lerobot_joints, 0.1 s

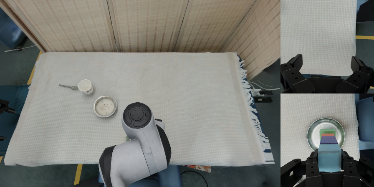R joints 15 -17 15 -156 7 138 75, 337 -57 181, 0 0 -100, -100 10 0, 33. L joints 10 -36 16 -149 9 114 63, 322 414 318, 2 -2 -100, -100 -3 -2, 85. Camera 240 -74 858, 40 3 -91, 7 -100 0
{"right_j1.pos": 15.4, "right_j2.pos": -17.4, "right_j3.pos": 15.3, "right_j4.pos": -155.6, "right_j5.pos": 7.5, "right_j6.pos": 138.4, "right_j7.pos": 74.9, "right_grip.pos": 38, "left_j1.pos": 10.0, "left_j2.pos": -36.5, "left_j3.pos": 15.9, "left_j4.pos": -148.7, "left_j5.pos": 9.0, "left_j6.pos": 113.6, "left_j7.pos": 62.6, "left_grip.pos": 100}

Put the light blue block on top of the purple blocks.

{"right_j1.pos": 15.4, "right_j2.pos": -17.4, "right_j3.pos": 15.3, "right_j4.pos": -155.6, "right_j5.pos": 7.5, "right_j6.pos": 138.4, "right_j7.pos": 74.9, "right_grip.pos": 9, "left_j1.pos": 10.0, "left_j2.pos": -36.5, "left_j3.pos": 15.9, "left_j4.pos": -148.7, "left_j5.pos": 9.0, "left_j6.pos": 113.6, "left_j7.pos": 62.6, "left_grip.pos": 100}
